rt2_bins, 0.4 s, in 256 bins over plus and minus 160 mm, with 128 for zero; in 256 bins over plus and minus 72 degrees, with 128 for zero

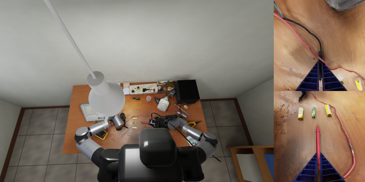R 288 -52 13, 13 73 -67, 98 -17 0, 8. L 280 204 14, 1 1 -100, 91 -42 1, 9. Camera 61 51 1336, 40 0 -92, -4 -100 -2

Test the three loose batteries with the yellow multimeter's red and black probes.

0 128 128 128 128 128 128 255 128 128 128 128 128 128 255
